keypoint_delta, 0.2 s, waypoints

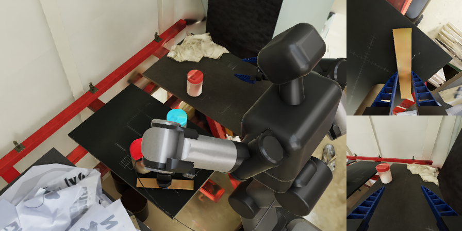R 309 1166 1149, -87 26 41, 43 2 90, 102. L -32 1269 628, 0 100 0, -6 0 -100, 36. Camera 1295, 0 80 60, 100 0 0

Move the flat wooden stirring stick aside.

L500506500499501479501501522
